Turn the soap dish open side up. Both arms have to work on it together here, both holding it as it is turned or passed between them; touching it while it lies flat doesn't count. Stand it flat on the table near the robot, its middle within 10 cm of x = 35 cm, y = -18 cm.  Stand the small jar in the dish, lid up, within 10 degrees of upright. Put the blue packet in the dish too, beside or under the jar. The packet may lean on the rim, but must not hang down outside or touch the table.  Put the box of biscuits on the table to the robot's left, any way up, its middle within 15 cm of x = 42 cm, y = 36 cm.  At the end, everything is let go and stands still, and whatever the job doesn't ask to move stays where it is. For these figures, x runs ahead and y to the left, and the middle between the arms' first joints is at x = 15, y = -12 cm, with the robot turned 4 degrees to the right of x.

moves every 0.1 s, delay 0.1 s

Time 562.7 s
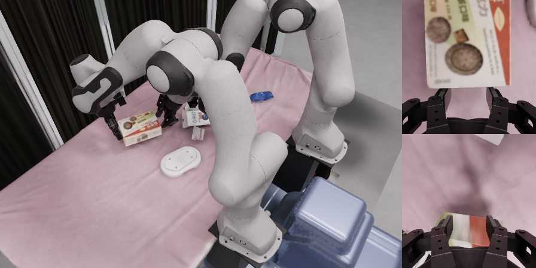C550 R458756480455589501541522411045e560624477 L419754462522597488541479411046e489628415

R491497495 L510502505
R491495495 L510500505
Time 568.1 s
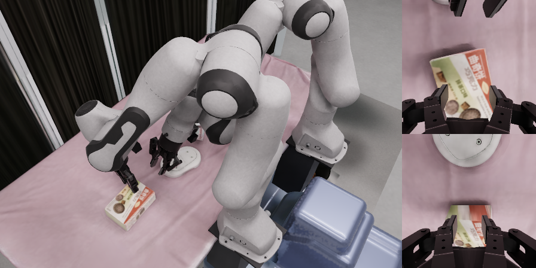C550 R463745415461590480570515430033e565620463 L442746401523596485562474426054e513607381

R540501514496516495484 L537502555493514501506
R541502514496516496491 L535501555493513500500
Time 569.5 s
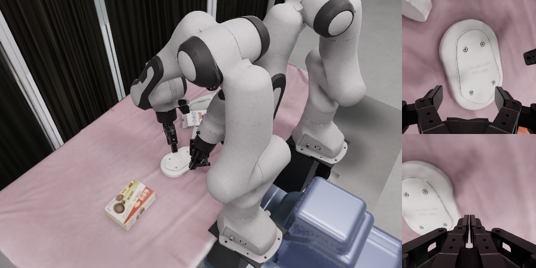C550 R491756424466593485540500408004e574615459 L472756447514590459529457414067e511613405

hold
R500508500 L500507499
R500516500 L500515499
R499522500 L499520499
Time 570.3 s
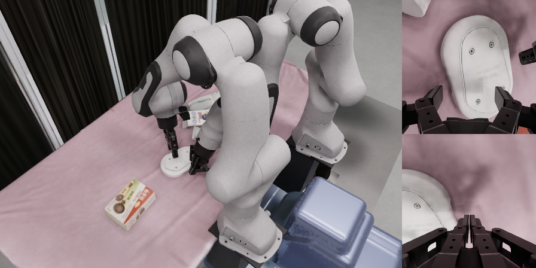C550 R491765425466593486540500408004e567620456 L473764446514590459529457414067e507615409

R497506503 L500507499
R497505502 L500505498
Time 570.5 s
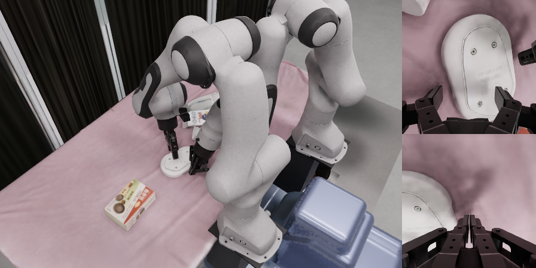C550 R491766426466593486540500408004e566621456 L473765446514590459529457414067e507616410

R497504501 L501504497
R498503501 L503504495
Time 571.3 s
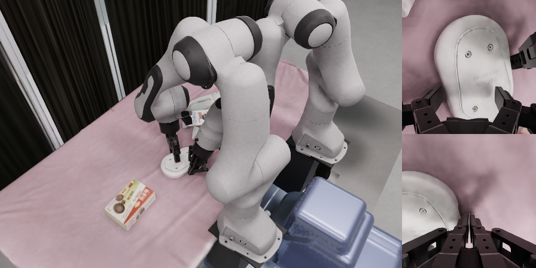C550 R490768426466593485540500408004e564622456 L475766443514591460529458414068e508615409

L504501493496500498500
L503497493493500498500
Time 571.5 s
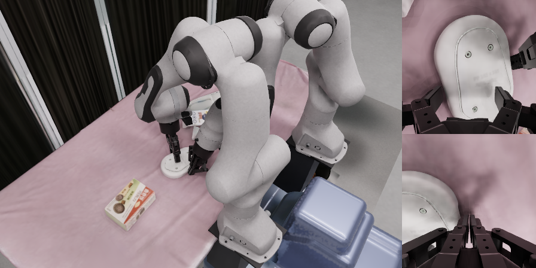C550 R490768426466593485540500408004e564622456 L475766443514591460529457414068e508615409

R498500502 L503494494491500497500
R498500502 L505489495488497496500
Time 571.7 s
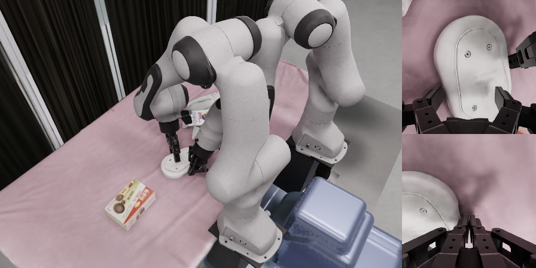C550 R490768426466593485540500408004e564622456 L475765443515589456528454416068e507616410

R498500503 L506486496486494494500
R498500504 L507482499483493492495
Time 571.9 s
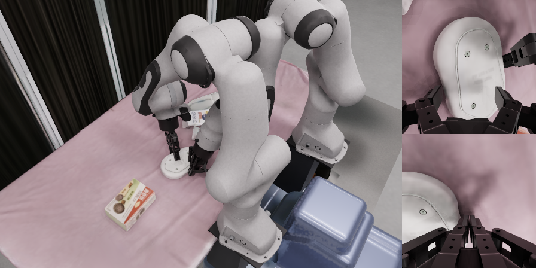C550 R490768425466593485540500408004e564622456 L475763443518585450530447421068e506617411

R498500505 L506480500481493491495
R498500504 L505480501480493491490
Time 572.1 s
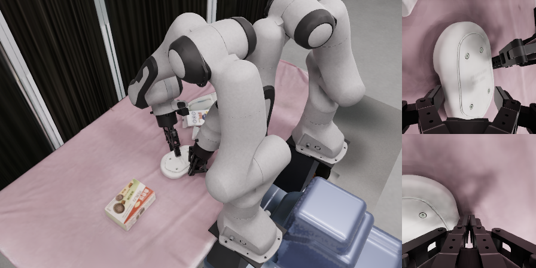C550 R490768426466593485540500408004e564622456 L476759442525576441530436430064e504619415

L502480505481493491493
R504500493 L503480503481493490487
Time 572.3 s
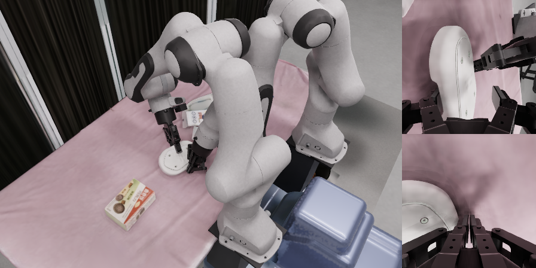C550 R489768428465593486540501408004e564622457 L477755442533565432529424441058e501624420

R503499496 L504482500481492489492
R504498498 L505486498484492490487
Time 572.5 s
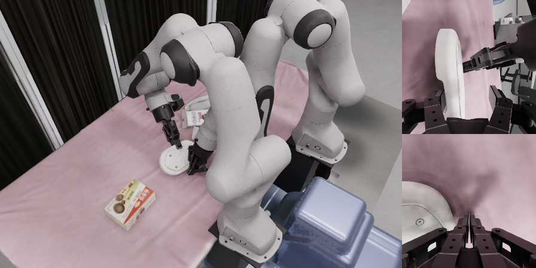C550 R490768426466593485540500408004e564622456 L478750442541552425525415454050e498629424

R508497497 L505487497486493491492
R512496494 L506489495488496493486
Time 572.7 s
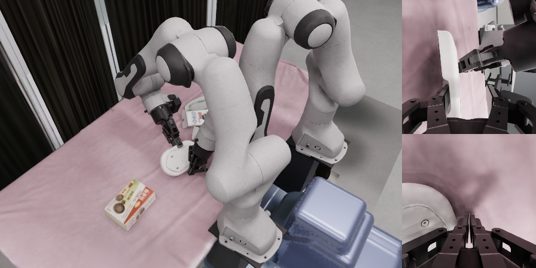C550 R490768426466593486540500408004e564622456 L479748441549540423521408466043e495634428

R514496493 L505491495490499493492
R514495493 L504497496493500495487
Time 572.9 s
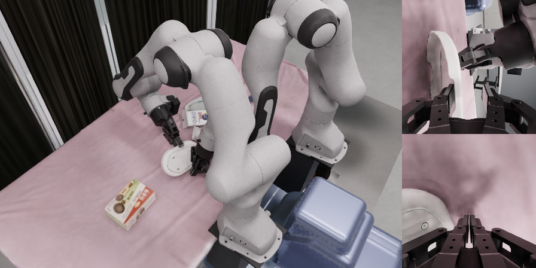C550 R493767425466593485540500408004e566621455 L481745439553531421517405474035e493637430

R514495493 L503498497495500497492
R513495494 L501501500498500499473
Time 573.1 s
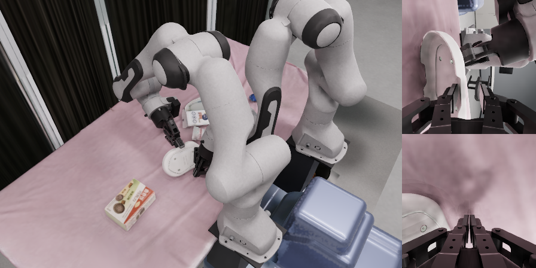C550 R496766423466593485540500408004e568620454 L481745438554525419514403479027e492639431

R512496494 L499503502499500500479
R511497495 L499501503500500500479
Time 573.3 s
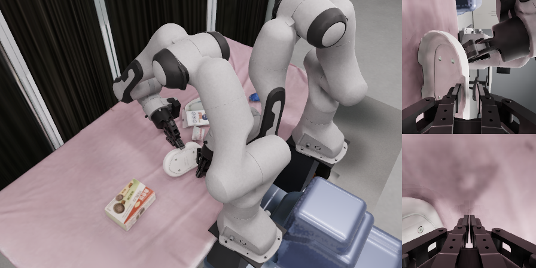C550 R498766422466593486540500408004e569619453 L482745438554524419513403480017e492640431

R509497496 L500497501500500500488
R505497498 L500497500500500500492
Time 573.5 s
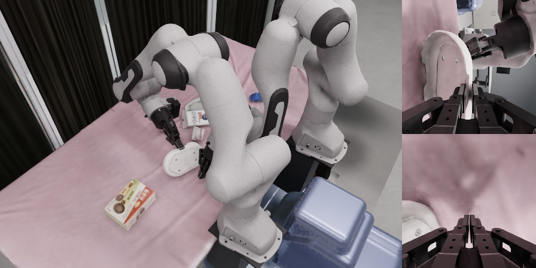C550 R500765421466593486540500408004e571619452 L481745439554524419513403480008e492640432

R502498500 L500497500500500500492
L501499500500500500492
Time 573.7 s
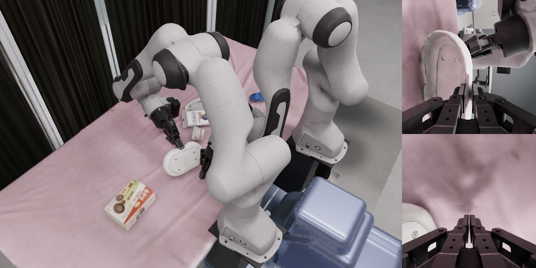C550 R501765420466593486540500408004e571618452 L481745439554524419513403480008e492640431

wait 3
R501491499 L499495500497497507492
R502483498500498500497 L498490501495495514492
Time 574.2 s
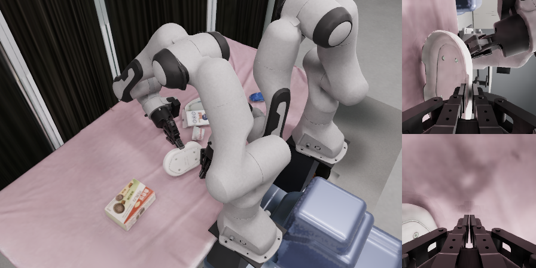C550 R501764420466593485540500408004e572618452 L481744439554524419516403481008e492639431

R502477503502492500514 L498484502492492521492
R502477509505486500500 L499481502490489526492
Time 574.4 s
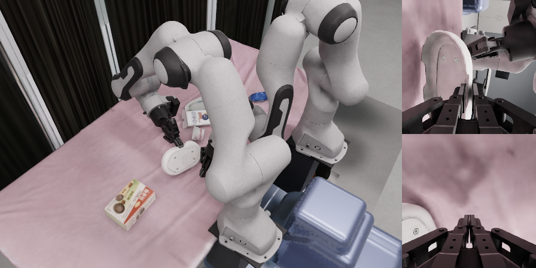C550 R501760420466593485543501410003e576616454 L480742439554527420529405487008e494637430

R500484516506481501500 L499487502489487527492
R499489516506479501494 L498493501489486528492
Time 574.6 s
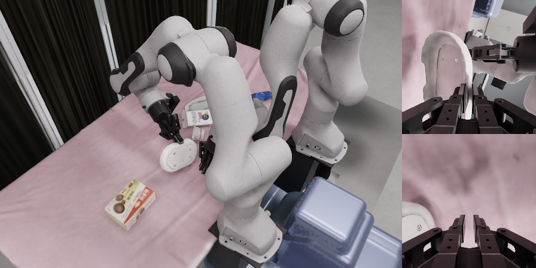C550 R501756422467593485553505416015e579613458 L480738440555532423548412498008e496633428

R498493518506478501492 L498499501488486527492
R497492518507478501500 L498501502488485527492
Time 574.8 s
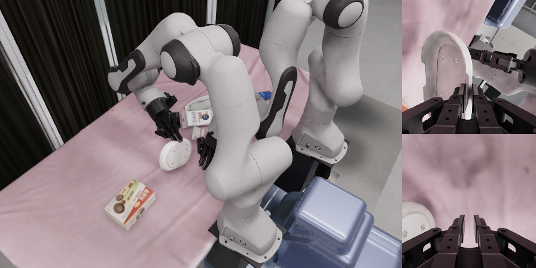C550 R501754426469593484566509425011e581612464 L479737440556537426565425512008e499630426

R499490515507476501505 L498502502487484527492
R498489517507476501500 L498502502488483526492
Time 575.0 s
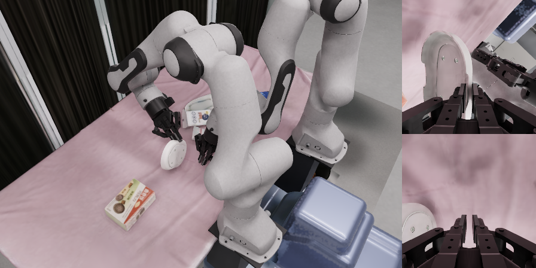C550 R501752429470594483576513436010e581611469 L478737440556541428577442527008e500628425

R498489519507473502500e510496526 L498502502488483525492
R498488521507471502500e512497527 L498502502488482525492
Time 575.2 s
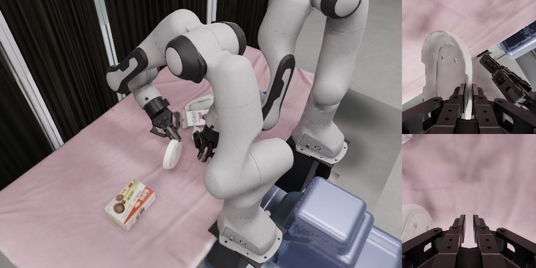C550 R500751431472594483584516448012e583610472 L478737441556546431582461542008e502627424

R498487522507469502500e512497531 L498502502488481524492
R497486522507468502500e513499535 L498503502488480523492
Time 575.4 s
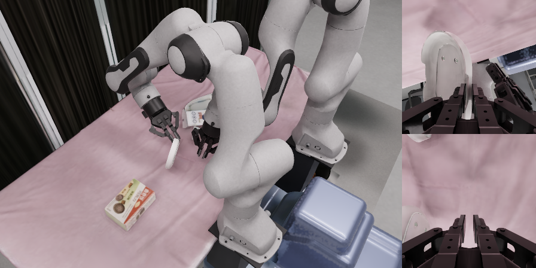C550 R500749434473595483590519461012e584610476 L477738441557550435581481556008e503625423

R496485523506467503506e513501539 L498503501488479523492
R495484523506468503506e513502542 L498504501488479523492
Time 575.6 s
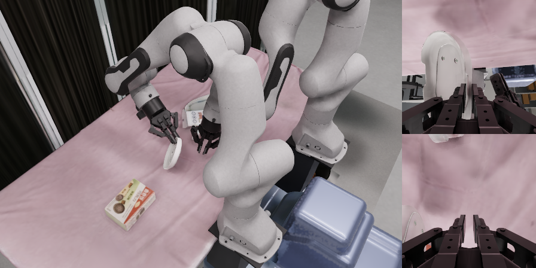C550 R500748438476595482596521481013e586610481 L476738442557554439573501569008e505624422

R496486521505472503507e512505542 L499504501488478522492
R498488517504477502500 L498504502487477521492
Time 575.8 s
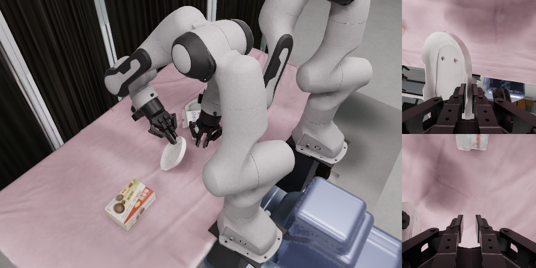C550 R499745443477596481597524504019e588610489 L476739442557559443559519579008e506622420

R499491514503477502500 L498505502487477519492
R497490516504477502500 L498506502488477519492
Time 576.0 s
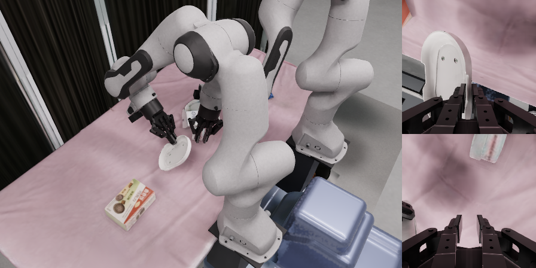C550 R499743446479596480594525522021e590612497 L475740442557562447540535585008e507621419

R497489518503478502500 L499506501488476519492
R498489517503478502500 L499505500488475518492
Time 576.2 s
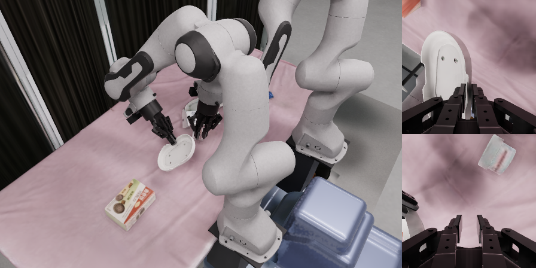C550 R498741450481596479589525539021e592614504 L475741442557566451519548586008e508620418

R498490517503477502506 L498505500488474517492
R497490518503477503506 L498506502487474517492
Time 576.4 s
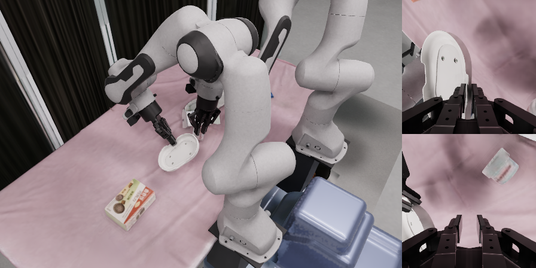C550 R498739453483596479580526554023e595616510 L474742442557569456495557582008e508619416

R497489516503478503506 L499506502487474515492
R498490516502478503500 L499506502488473514492
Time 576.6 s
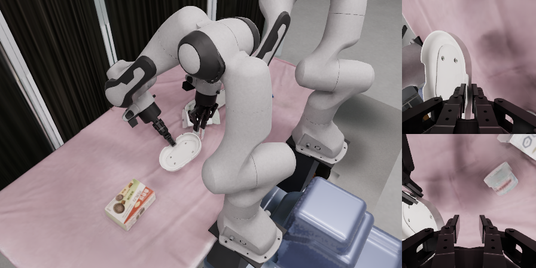C550 R498737456485596478569526567028e597619516 L474744443557572460472563573008e509618415

R496493511502480502500 L497506501489474513492
R494495508501483502500e500509512 L498505500489475513492
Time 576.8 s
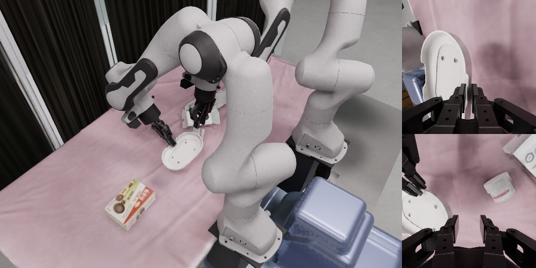C550 R497735459487597477557526578030e598622520 L473745443557574465452565559008e510617414

R493500499501489502500 L499504501491480509492
R492503493501493501500 L500503501494485506492
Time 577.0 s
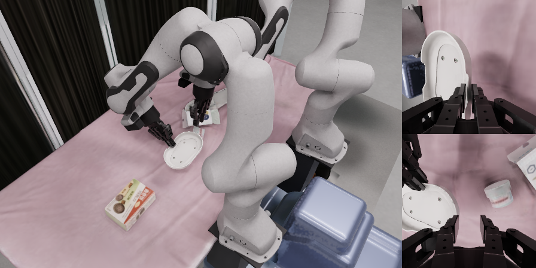C550 R496735460488597477547526584030e598624523 L473746443557577469437564544008e510616413

R495504494501496500500 L499502501497492503492
R496501499
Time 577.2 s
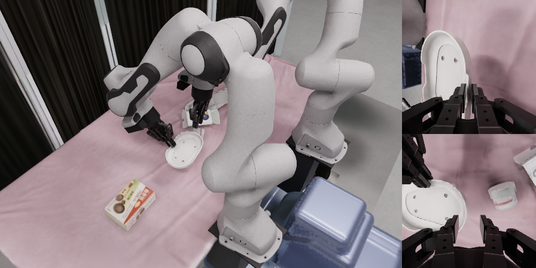C550 R495736458489597477543526586030e596624522 L472747443557577472431563535008e510616412

R499499503
R499499502
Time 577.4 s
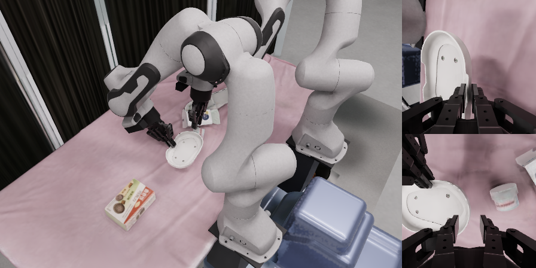C550 R495736458489597477543525587030e595624522 L473747443556578472431563535008e511616412

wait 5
R498510498500500499500
R496520496501499498500
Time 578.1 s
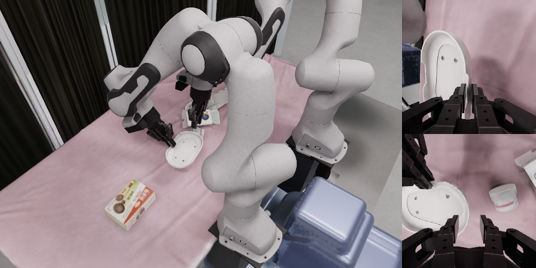C550 R495736458489597477543525587030e594624522 L473747443556578472430563535008e511616412

R493526495501498497500
R492524495501498498500
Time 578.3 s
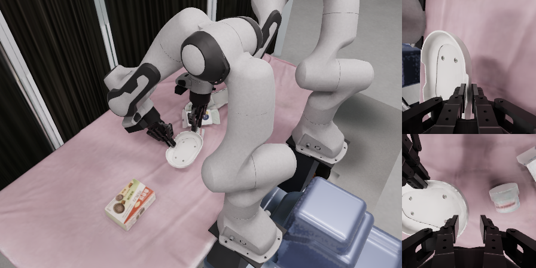C550 R494741457492597477542524587030e590625521 L473747443556578472430563535008e511616412

R494513499501500499470
R498505500500500500470
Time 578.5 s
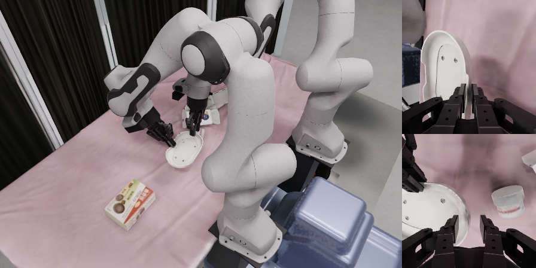C550 R493745457494597478542523588028e586626520 L473747443556578472430563535008e511616412

R499499501500500501475
R500500501500500500484
